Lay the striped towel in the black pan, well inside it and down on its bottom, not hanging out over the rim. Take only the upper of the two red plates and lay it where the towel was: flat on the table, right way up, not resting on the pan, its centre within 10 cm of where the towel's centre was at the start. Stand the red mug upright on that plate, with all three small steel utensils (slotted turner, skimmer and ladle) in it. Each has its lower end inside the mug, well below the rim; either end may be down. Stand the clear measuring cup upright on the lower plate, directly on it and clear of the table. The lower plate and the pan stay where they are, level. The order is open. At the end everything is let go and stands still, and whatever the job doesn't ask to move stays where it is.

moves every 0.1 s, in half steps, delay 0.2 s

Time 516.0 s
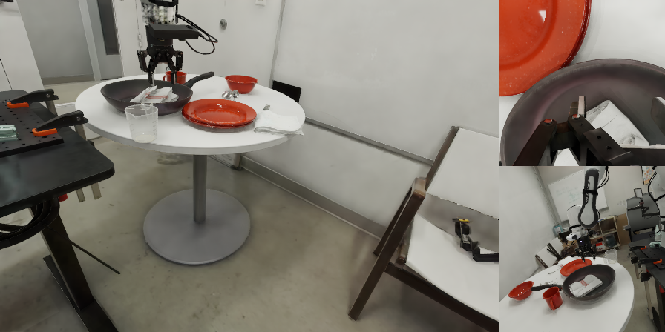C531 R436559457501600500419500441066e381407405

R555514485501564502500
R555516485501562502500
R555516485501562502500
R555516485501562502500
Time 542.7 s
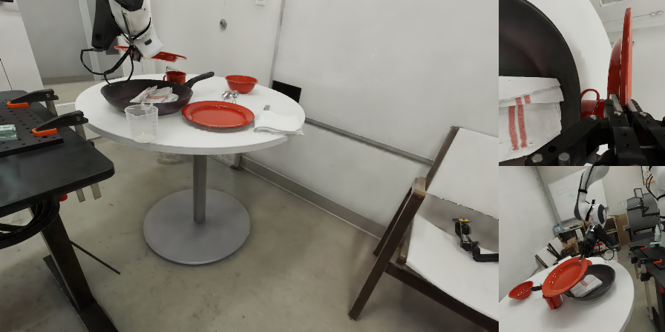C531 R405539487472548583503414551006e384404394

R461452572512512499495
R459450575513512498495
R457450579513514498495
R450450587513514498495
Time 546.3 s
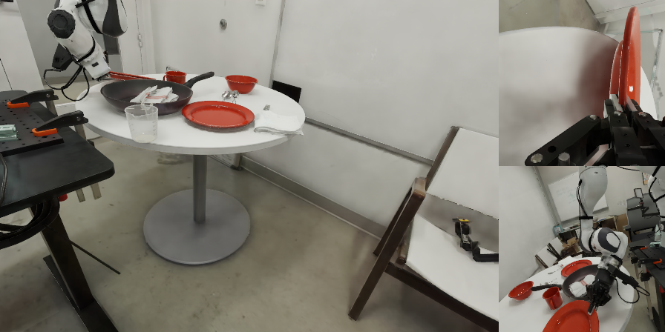C531 R360569517487556582511419557006e378424428

R517498547508510504495
R516498545508510504495
R516498545508510504495
R513496542508508504495
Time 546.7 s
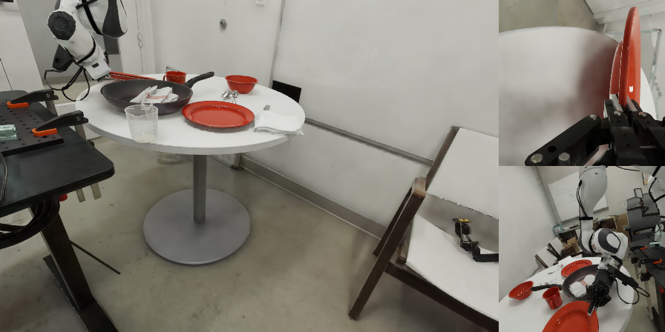C531 R361569517487556582512419557006e379425429

R512496533505508504495
R507494522504504502495
R504492509
R501492502
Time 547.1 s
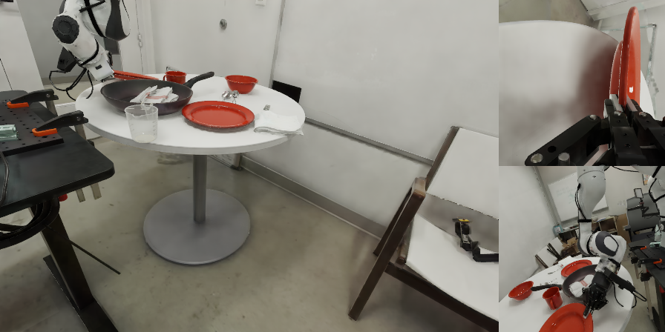C531 R362570522489553584515418555006e379427430

R499492498
R499492498
R501492497
R501492497
R501492497
R501492497
R501492497
R501492497
R498492497
R498492497
R498492497
R498494497
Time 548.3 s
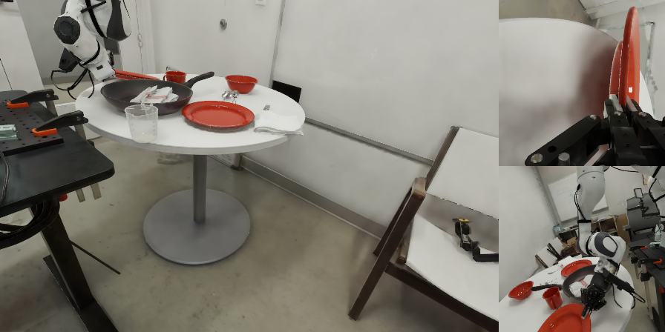C531 R363570523489553584515417554006e379428430

R499496498
hold
hold
hold
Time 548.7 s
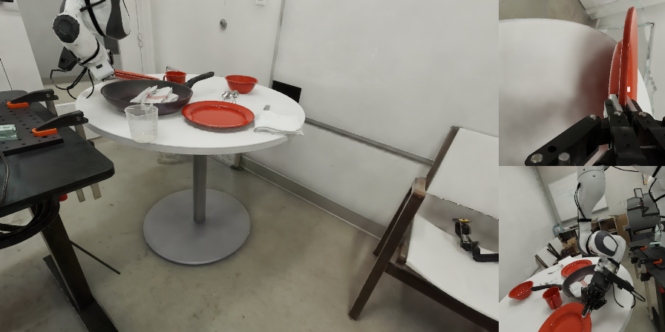C531 R363569522489553584515417554006e379427430

hold
R498502501500500500537
R498502501500500500537
R498502501500500500534
R499504498498500501525
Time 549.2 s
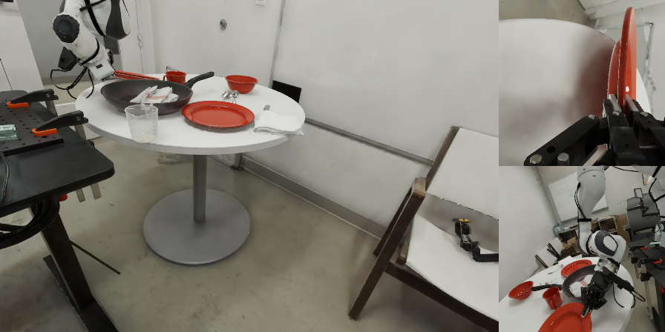C531 R363568523489552584515417554017e379427430

R499504498498500501516
R499504498498500501507
R499504498
R499504498
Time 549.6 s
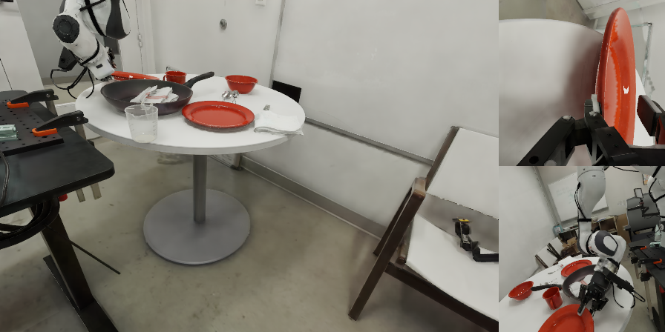C531 R363568523489552585515417553042e379427430

R499504498
R499504498
R499504498
R499504498
R499504498
R498514497488500503500
R497524495476500507500
R497532499462500511500
R500534507456500513500
R497532507462500511500e482522524
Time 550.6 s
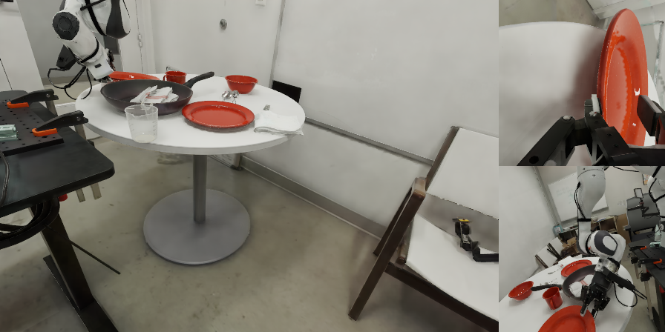C531 R362571519487561578518424562042e378427430

R497532502468500509500e479524526
R491530487480500506500
R488526474489500502500
R491504465
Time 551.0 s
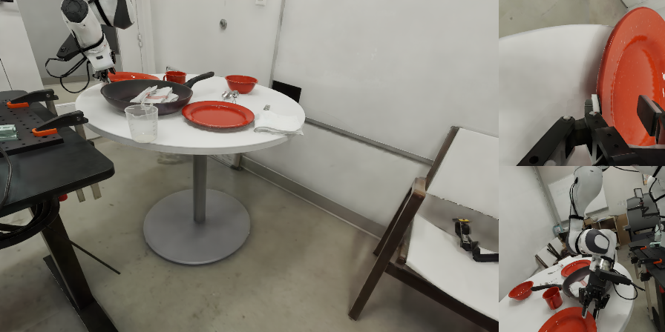C531 R361574518484573566522437575042e377427431

R492486455
R495432460e457430457
R498382468e445400431
R507352478504492492500
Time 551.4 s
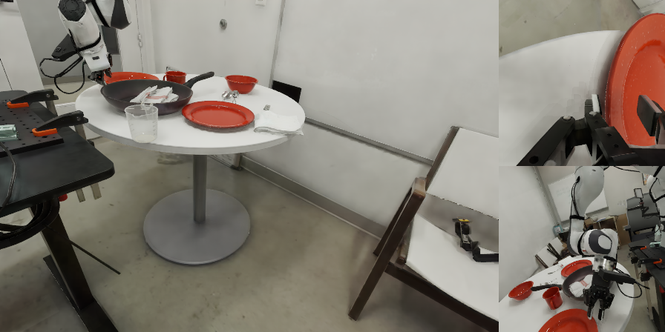C531 R359574513483575564522440577042e374424430

R515340483504482485500
R528374488503472476500
R538414492504464471500
R545458496503460469500
